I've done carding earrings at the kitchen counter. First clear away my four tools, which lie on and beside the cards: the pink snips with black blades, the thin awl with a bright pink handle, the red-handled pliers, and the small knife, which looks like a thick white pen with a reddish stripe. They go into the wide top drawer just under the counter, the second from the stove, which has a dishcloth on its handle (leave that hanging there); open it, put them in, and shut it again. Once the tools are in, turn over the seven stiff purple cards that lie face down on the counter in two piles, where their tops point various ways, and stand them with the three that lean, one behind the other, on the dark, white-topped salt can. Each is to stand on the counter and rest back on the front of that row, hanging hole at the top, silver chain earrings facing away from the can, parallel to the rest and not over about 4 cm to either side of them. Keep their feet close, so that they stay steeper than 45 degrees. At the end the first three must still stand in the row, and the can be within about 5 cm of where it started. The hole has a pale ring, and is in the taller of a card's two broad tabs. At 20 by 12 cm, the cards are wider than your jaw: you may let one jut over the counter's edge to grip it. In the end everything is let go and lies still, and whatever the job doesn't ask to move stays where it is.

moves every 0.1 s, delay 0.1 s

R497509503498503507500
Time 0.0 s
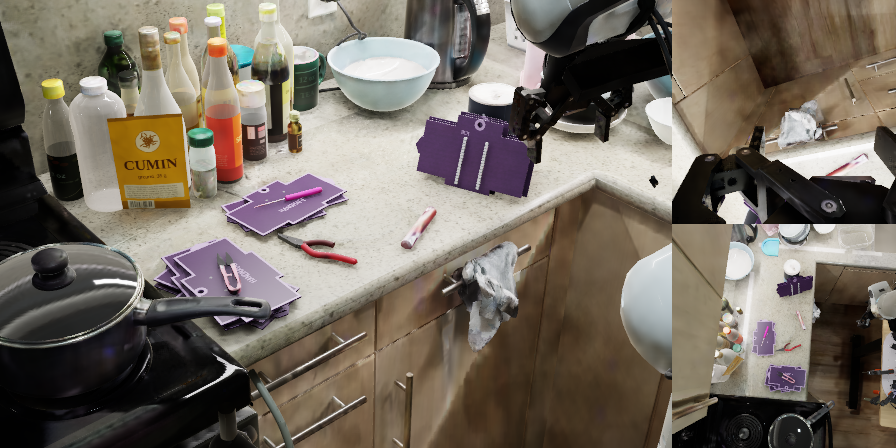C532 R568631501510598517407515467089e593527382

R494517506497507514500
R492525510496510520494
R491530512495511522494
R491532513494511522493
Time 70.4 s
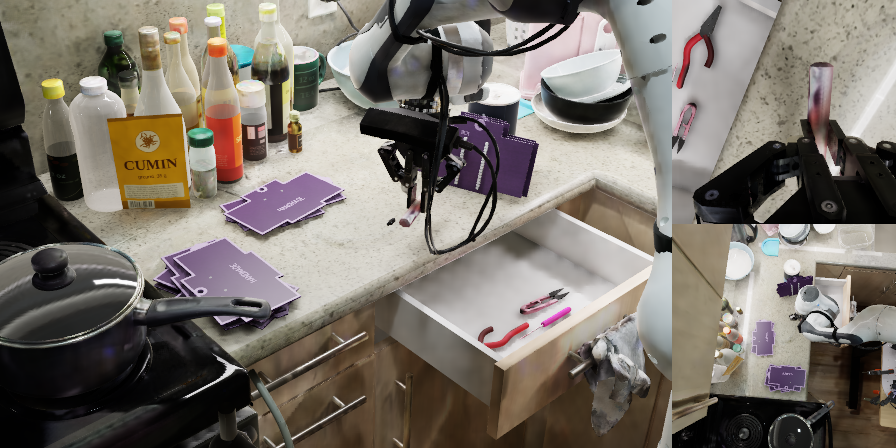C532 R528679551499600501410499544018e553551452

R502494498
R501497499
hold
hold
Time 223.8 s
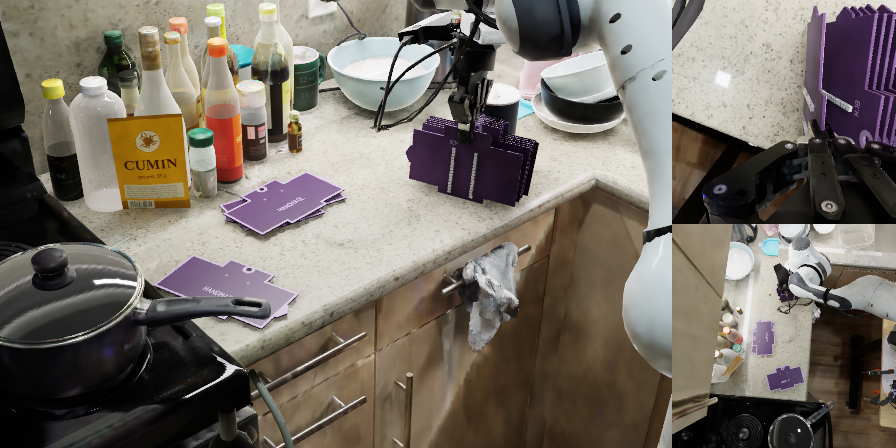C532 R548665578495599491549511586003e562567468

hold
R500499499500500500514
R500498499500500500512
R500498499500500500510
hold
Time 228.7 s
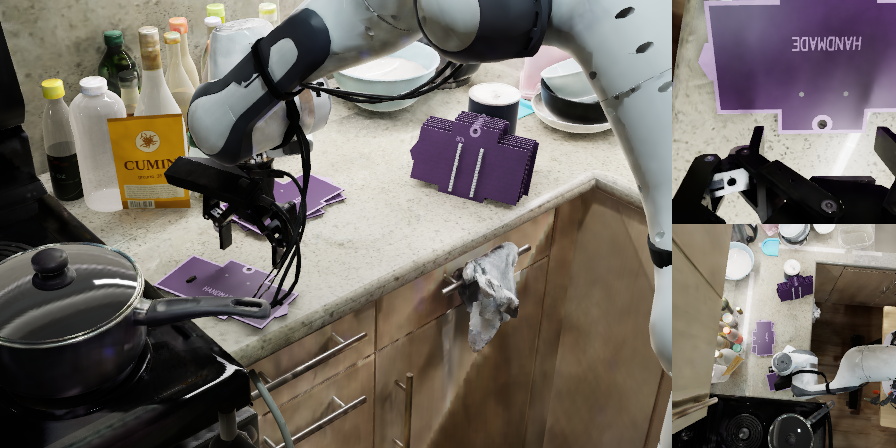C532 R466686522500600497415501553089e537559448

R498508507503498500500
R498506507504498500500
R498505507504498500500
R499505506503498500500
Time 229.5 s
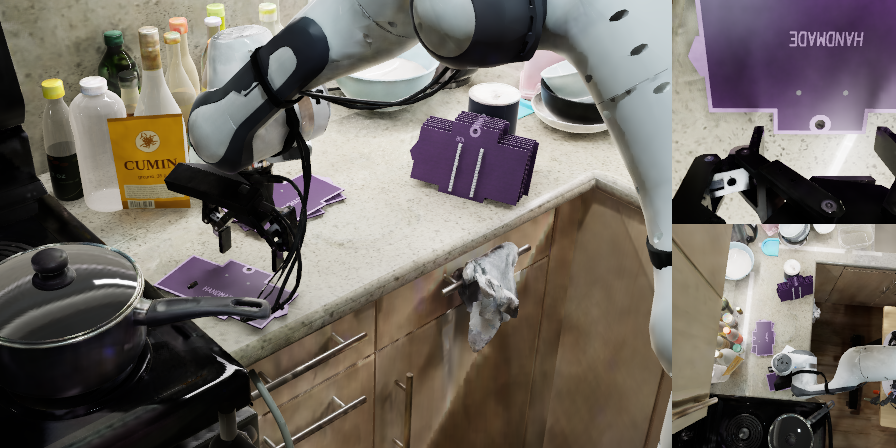C532 R466688523500600499414500552089e536561449

hold
hold
hold
hold
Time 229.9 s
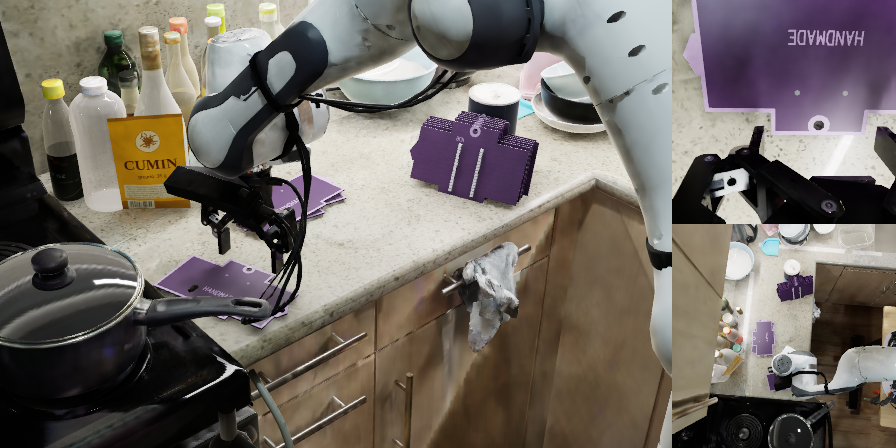C532 R465688523500600500414500551089e536561449

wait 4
R499506499
R498513498500502500500
R498513499
R498511500
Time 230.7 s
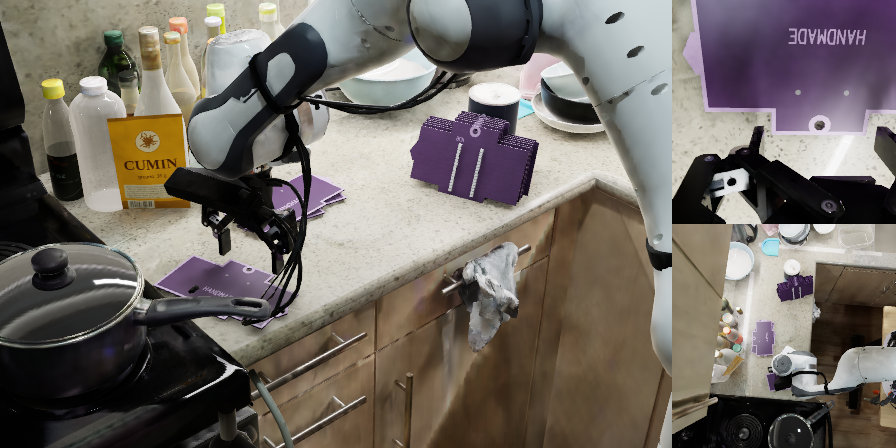C532 R466690523501600500414500551089e536562449

R498507501
R498503501
R498502501
R498501501
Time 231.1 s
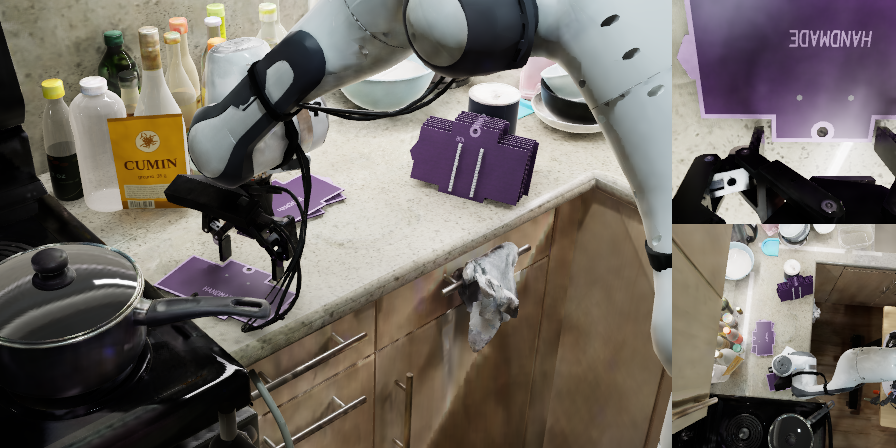C532 R466691523501600500415500552089e535563449

R499502501
R499501500
hold
hold
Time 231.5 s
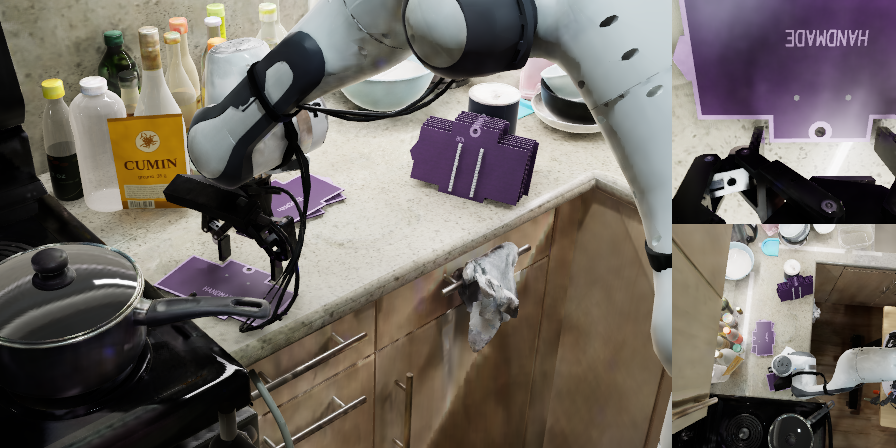C532 R465691523500600501415500553089e535563449

R500501500499500500477
R500501500499500500477
R500501500499500500481
R501501499499500500488
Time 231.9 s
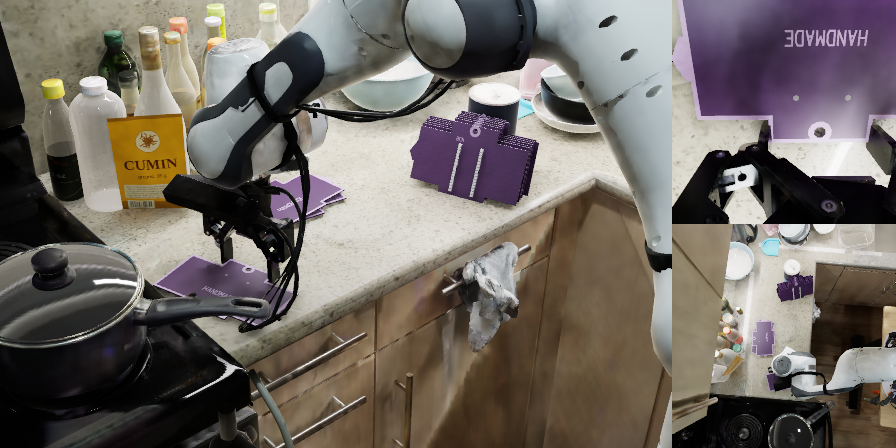C532 R465691523500600501415500553079e535563449

R501480499499500500488
R501458499499500500488
R502459498
R504465495
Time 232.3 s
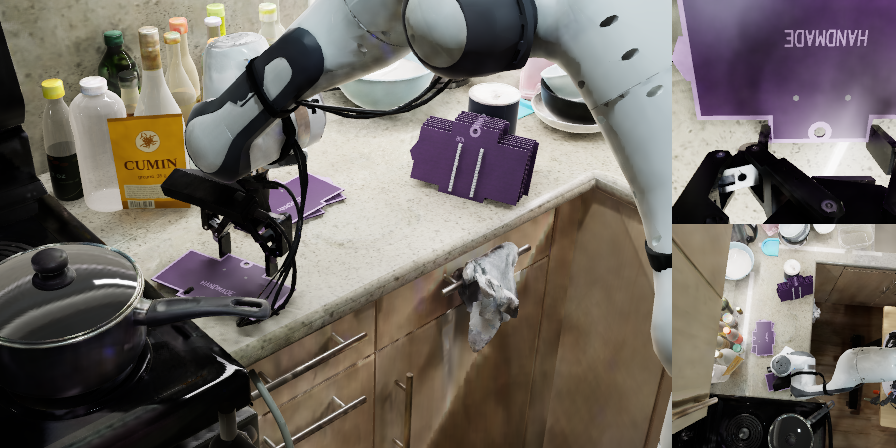C532 R464686525500600501415499553079e535562449

R505478493
R506489492
R507494491
R507495492
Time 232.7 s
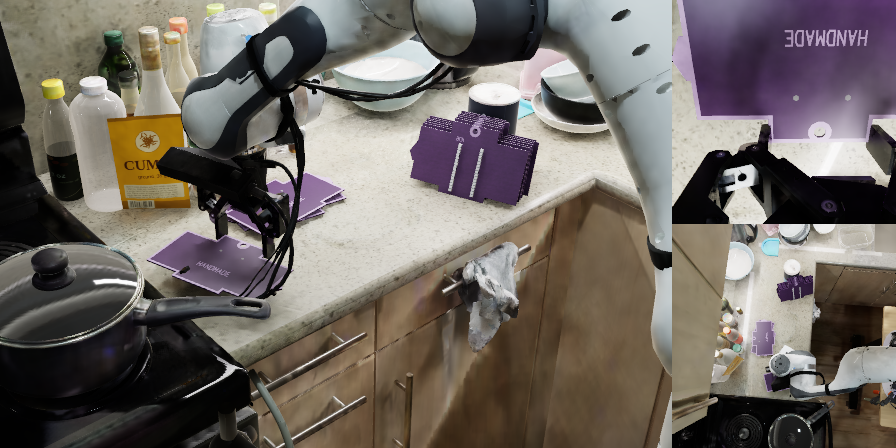C532 R464682525500600501415499553079e536560448

R506495492
R505494494
R504495495
R502496497
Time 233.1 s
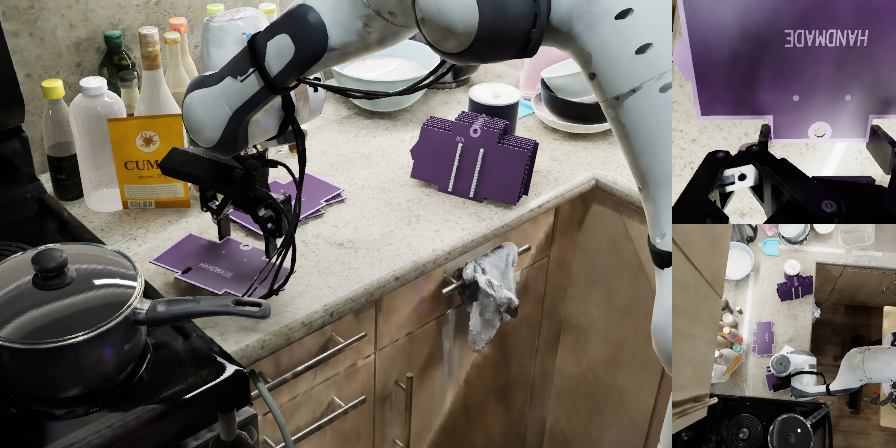C532 R465681524500600500415500553079e537559447

R501499498
hold
hold
R499502501
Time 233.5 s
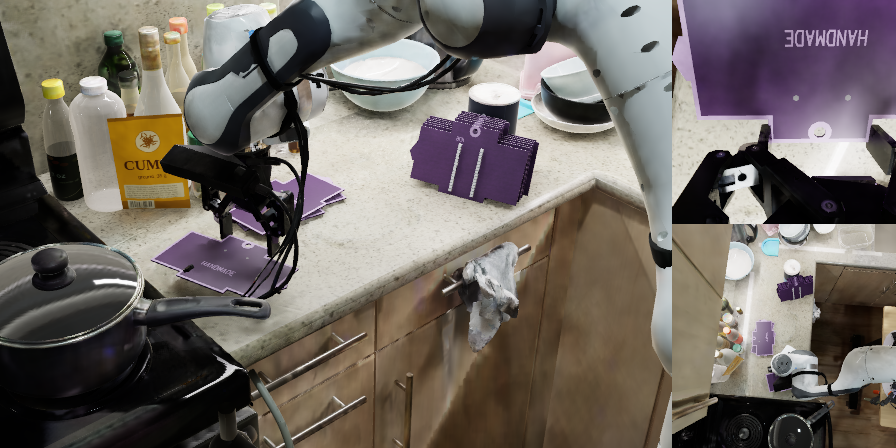C532 R466681523501600500415501553079e538557447

R498501502
R498501502
R498501502
R498501502
R498501502
R498501502
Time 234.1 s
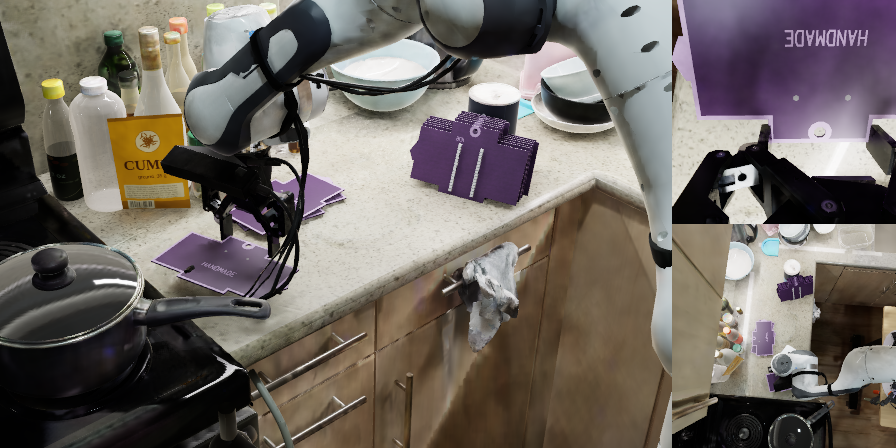C532 R466681523501600500415501553079e538557447

R512502504501508500490
R526502506501516500490
R540503507501523500490
R548502506501527500490
R551499504501529501490
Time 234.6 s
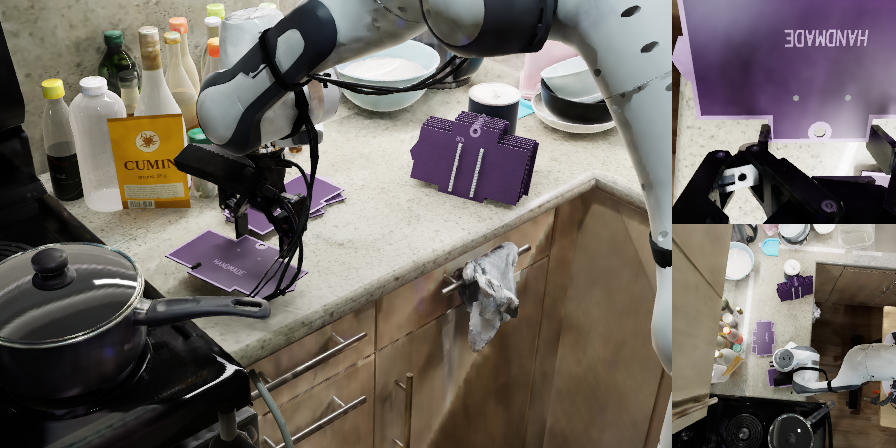C532 R474683526501600499425501566079e539556447

R551498502501530501490
R550497501501530501490
R549497500501530500490
R548497500501530500490
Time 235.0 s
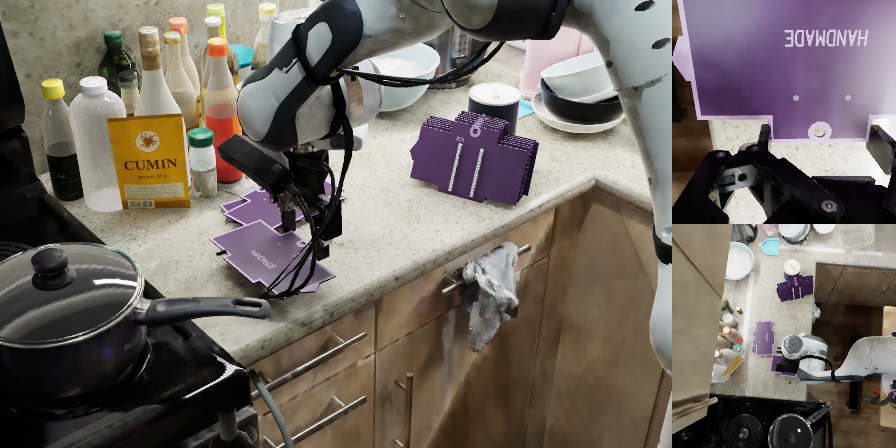C532 R489683528501600499446501584079e543552446

R548498500501530500490
R548498500502530500490
R548498501502529500490
R548498501502529501490
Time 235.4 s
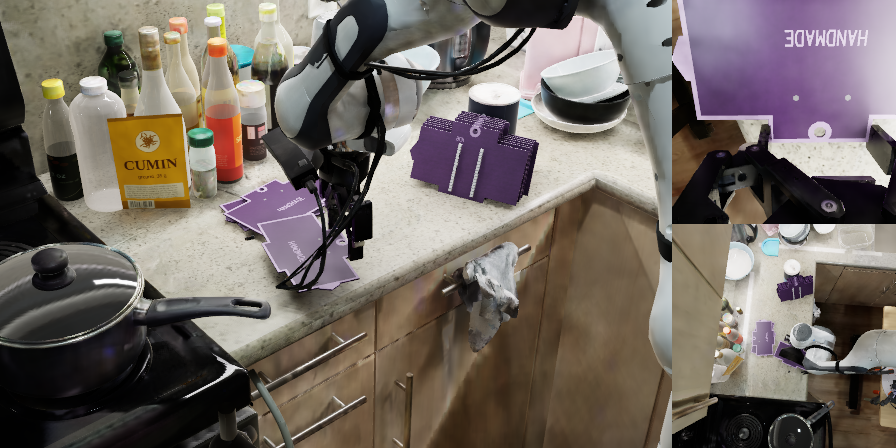C532 R503684530501600499471501596079e547549445

R547498501501530501490
R547498502501530501490
R546498502501530501490
R545498503502530500490
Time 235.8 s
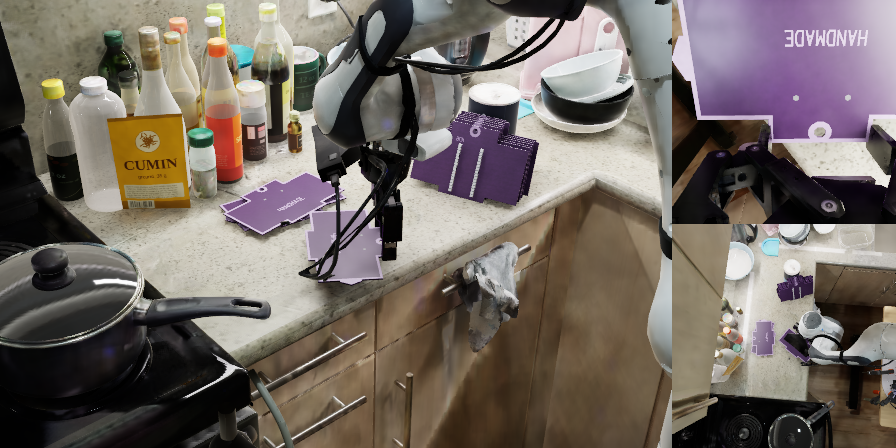C532 R518685531501600499499501600079e550547445

R545498503502530500490
R545498503502529500490
R545498503501529501490
R545498503501529501490
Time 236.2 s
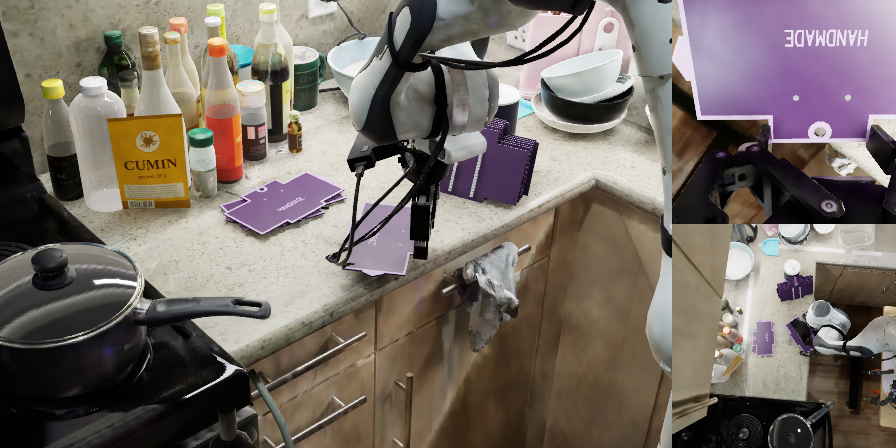C532 R532686533501600499527501596079e553545445

R545497504502530501490
R533508503502523500490
R521519501502517500490
R509518500502510500490
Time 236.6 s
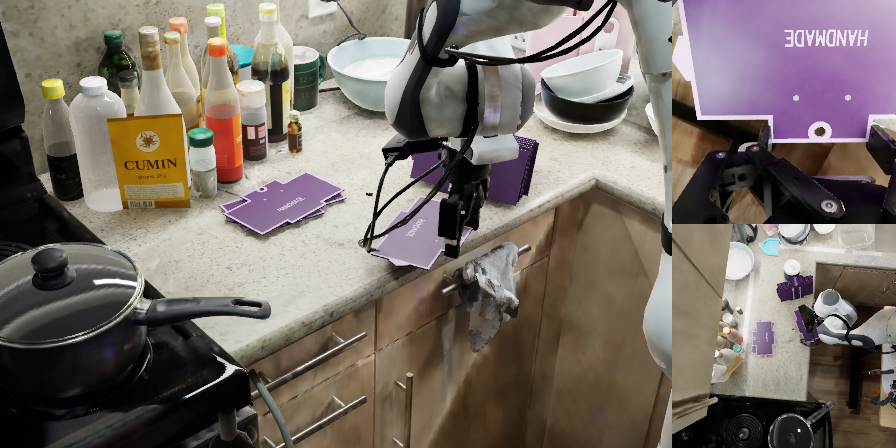C532 R544687533500600499548501588079e555545446

R502514501502506500490
R498509503501504500490
R497504504501503500490
R497502504501503500490
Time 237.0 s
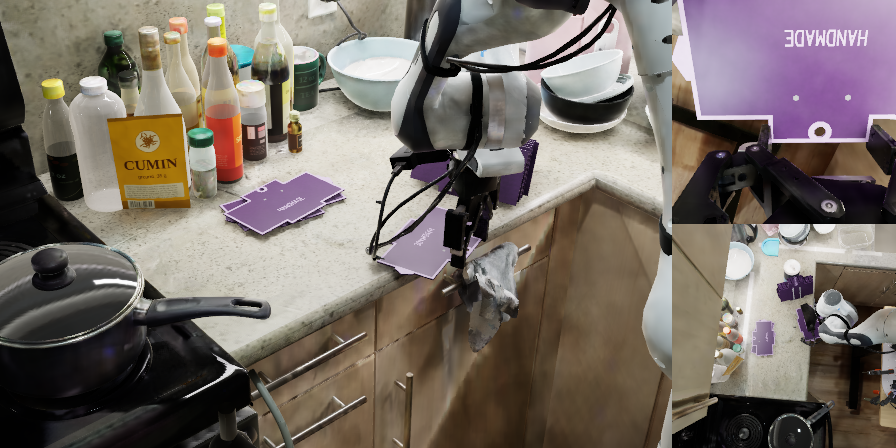C532 R546690533500600499551501586079e555546447

R497501505502503500490
R497501504
R498501503
R500502502500501499514
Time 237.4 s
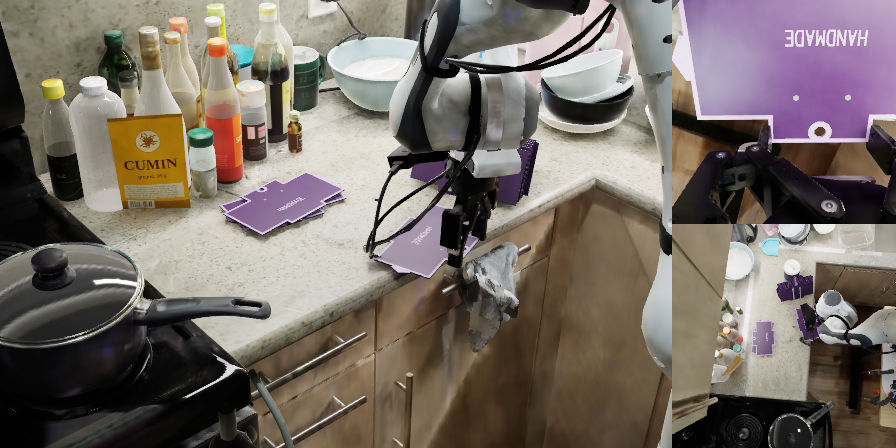C532 R545690533500600500553500585079e555546447

R501503501500500499510
R501502502500500499510
R501501502
R508491498
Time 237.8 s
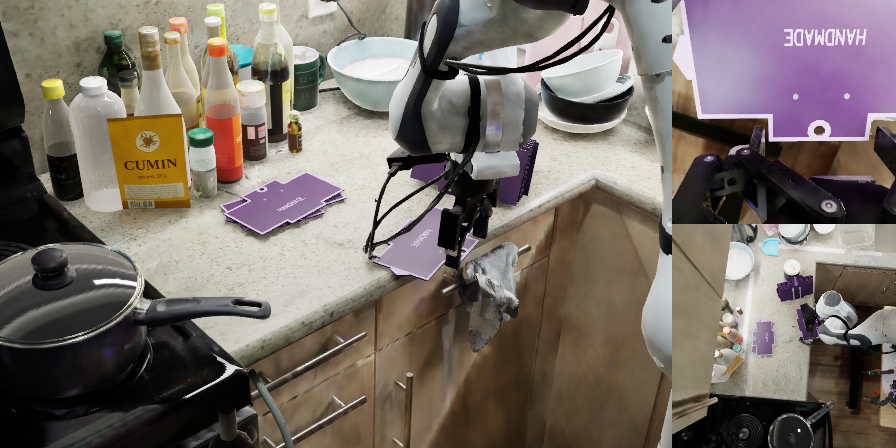C532 R545691533500600500554500584089e555546447

R515482493
R515481493503497505500
R513482491506494511500
R510485489509492516500
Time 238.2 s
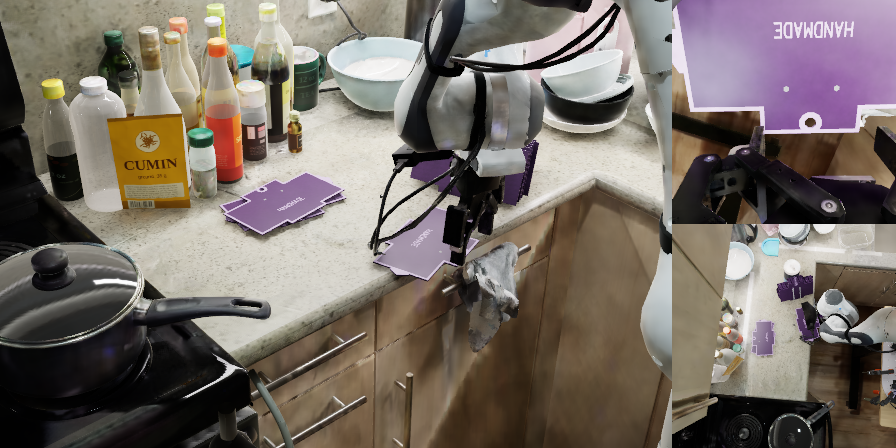C532 R547689534497600503553499584089e558545447

R507487487511491518500
R506488487513491518500
R505488487514491517500
R504488488515491515489
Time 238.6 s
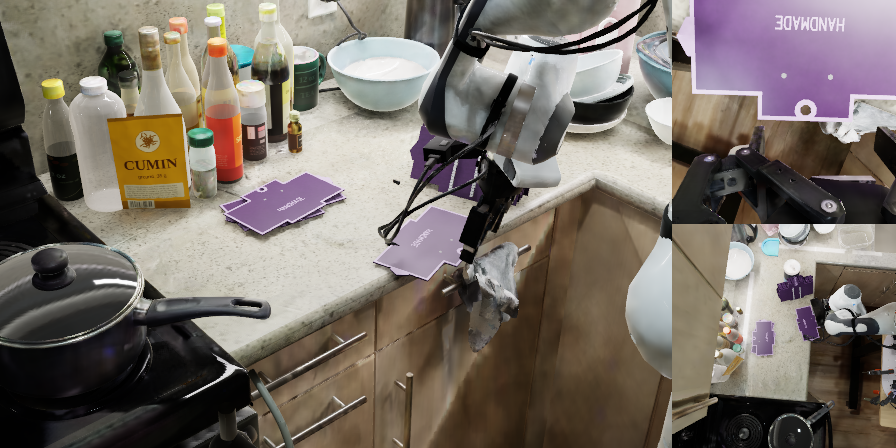C532 R549688534478596514549498587089e566542447

R505489489516492514489
R504490490518492513480
R504491491519492512489
R503491493521492510479
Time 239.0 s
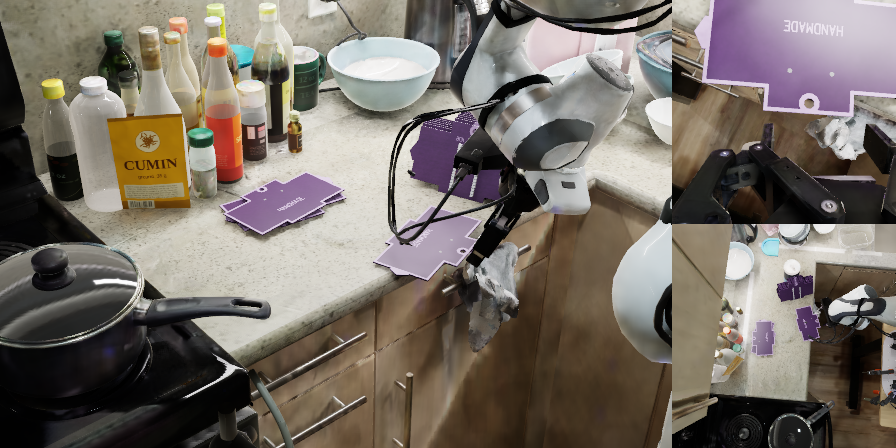C532 R550687532463589528546491588066e574540447

R501492494522492510489
R498491496523491509478
R498491497525491508488
R499491498527491507478
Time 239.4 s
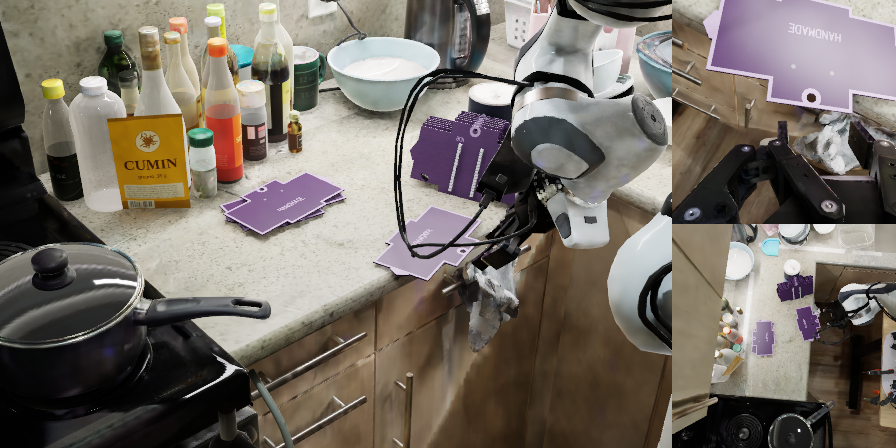C532 R550687531454578543543477587044e578540448

R501491498528492506488
R503492499529492504488
R503493499530492502500
R503495500530491500500
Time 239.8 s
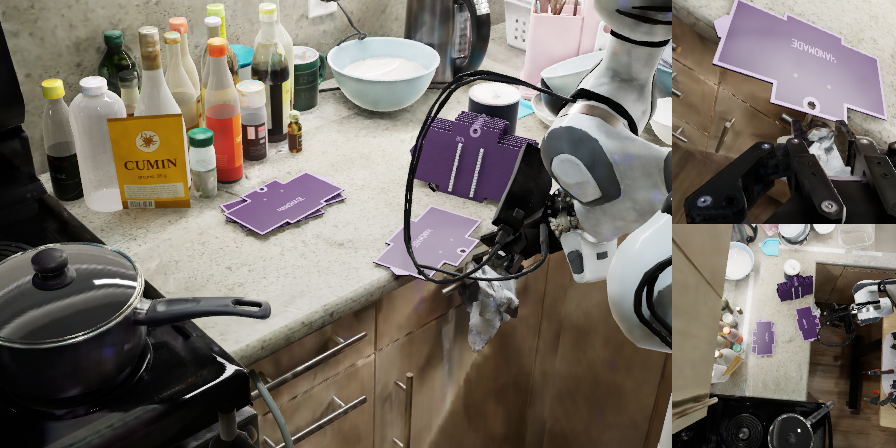C532 R550686531446561557538457582031e581541449

R503498500530491499500
R503500500530491498500
R504501501529492497500
R504502501529491496500
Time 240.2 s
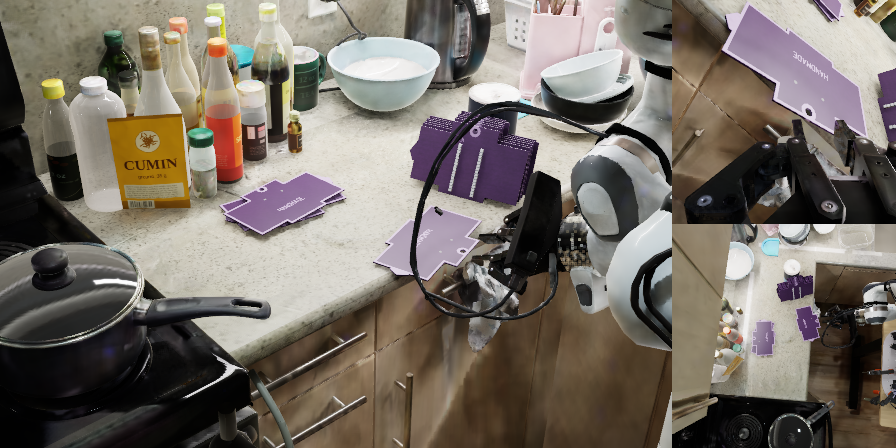C532 R549685531439544566531436571031e584544453

R504502501529491495500
R504502501529490495500
R503502500529489494500
R503502500528488494500
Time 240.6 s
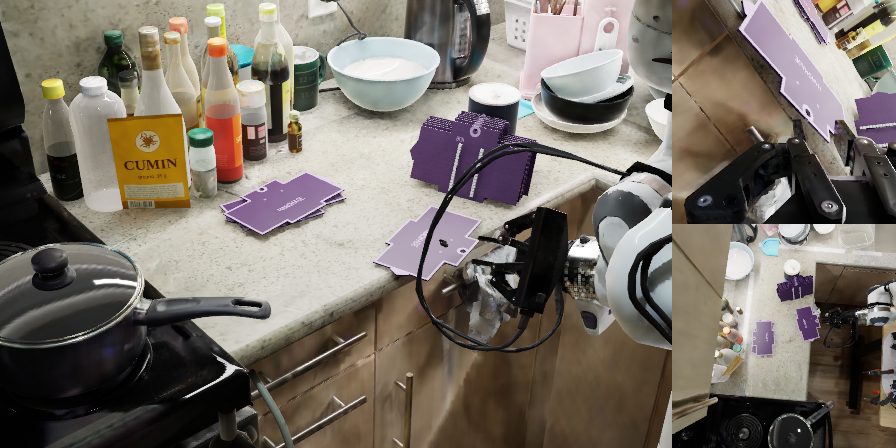C532 R549686531435528570523419553031e587551460

R503503501528487494500
R502504502528486494500
R502504502528486493500
R502505502527485493500
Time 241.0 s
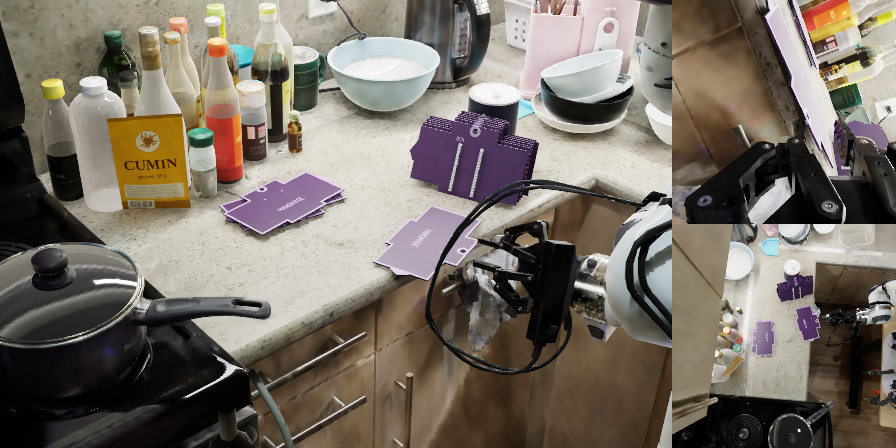C532 R549686531427514567513407533031e590558466

R502505501527485493500
R501505501527484493500
R502505500527484493500
R502504500520488495500
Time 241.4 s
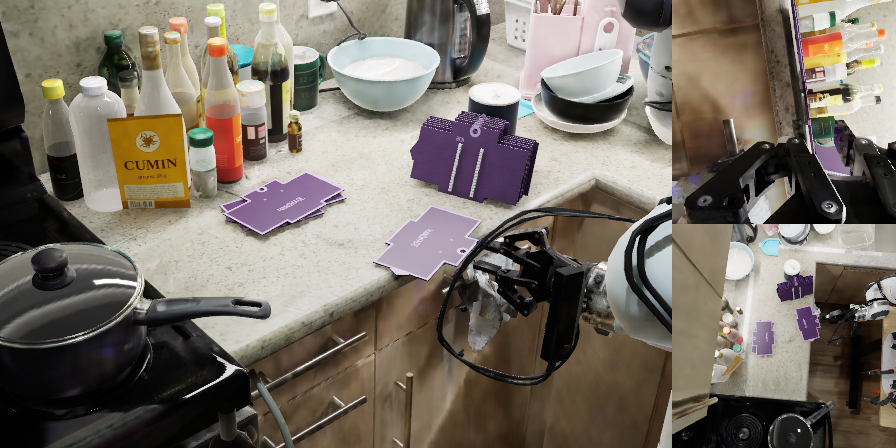C532 R548687531418504558503401511031e593566471

R502503499513492497500
R502501498508496498500
R502499497506497499500
R502498497505498499500
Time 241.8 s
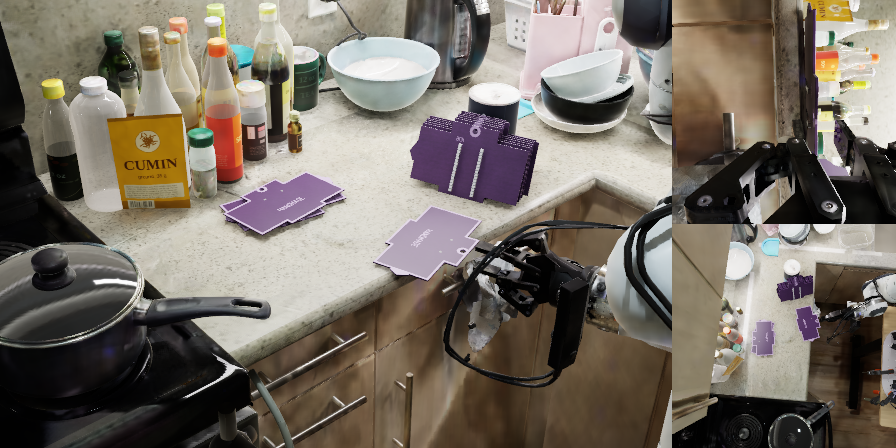C532 R548688532416502554501400504031e593570473

R503497497505498499500
R503498497504498499500
R502500498
hold
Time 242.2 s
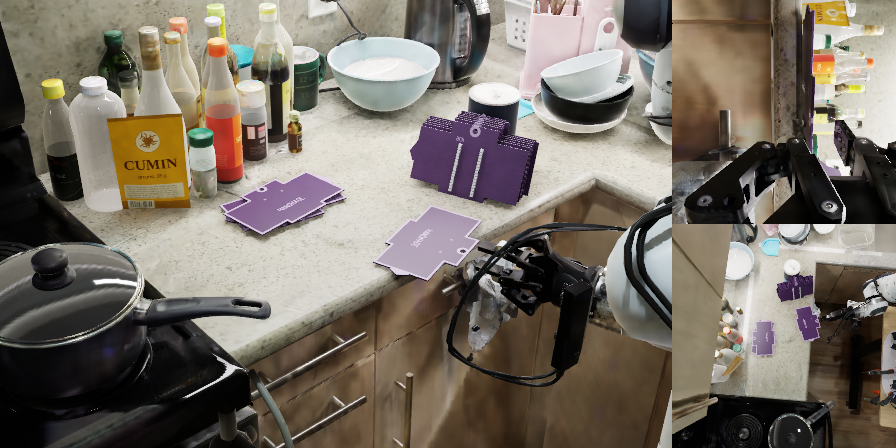C532 R549687531415500553500400500031e594571473

R498501500
R497501500
R497500500
hold
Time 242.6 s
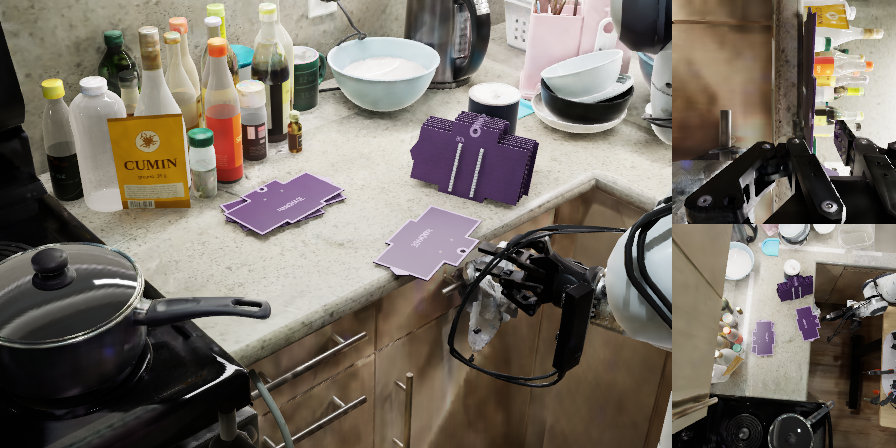C532 R549688531415500552500400499031e593571473

hold
R502500501
R502500501
hold
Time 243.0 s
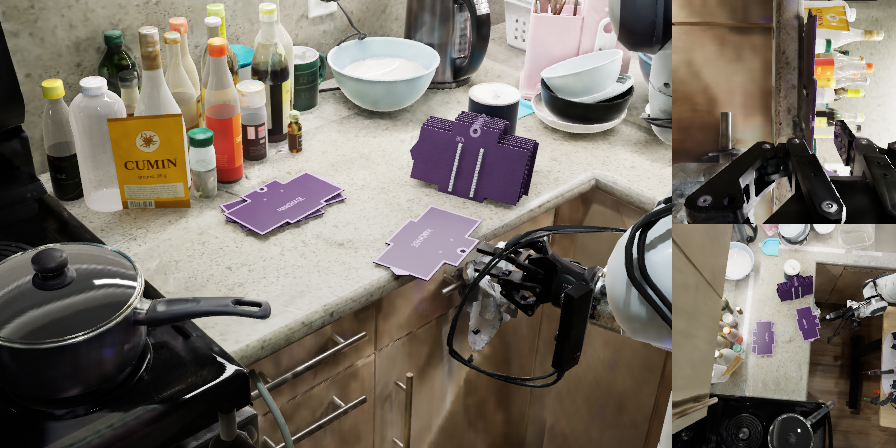C532 R549688531415500552500400499031e592571473

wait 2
R488499506
R475499511499502501500
R475500511
R476501511
R481504510
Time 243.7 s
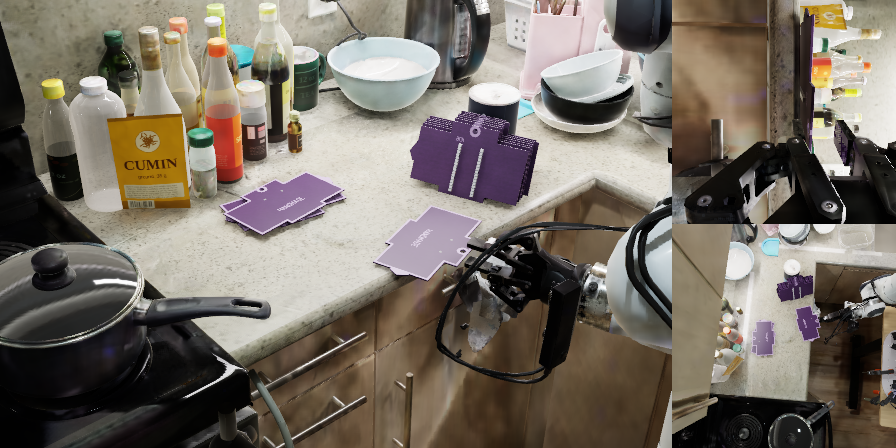C532 R543687533415498552502400499031e591571474

R489504509
R494504508
R498504506
R499504505
